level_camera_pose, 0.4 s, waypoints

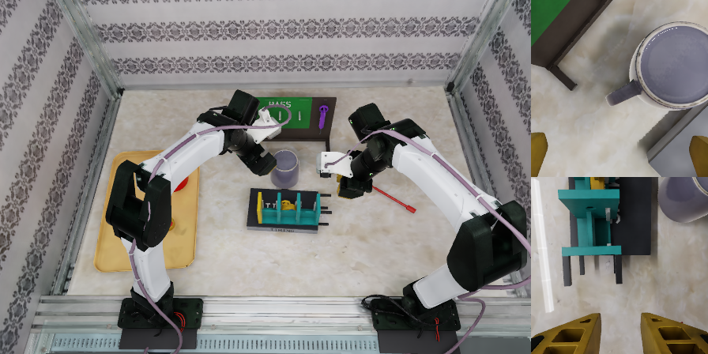R 158 799 452, -35 93 9, 8 -7 99, 25. L -52 834 576, 30 89 34, 63 8 -77, 92. Camera 963, -3 86 51, 100 3 0
R539700363465593509508493599025 L487709394530589534563508423092

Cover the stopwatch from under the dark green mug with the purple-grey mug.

R539700363464593509508493599024 L501709392533592520537507407093
